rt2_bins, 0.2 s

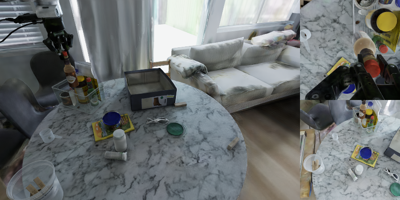R 575 216 322, 0 0 -100, 98 17 0, 28. Camera 237 -516 577, 66 47 -58, 58 -81 0

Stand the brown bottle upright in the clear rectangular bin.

0 128 127 126 128 128 128 255
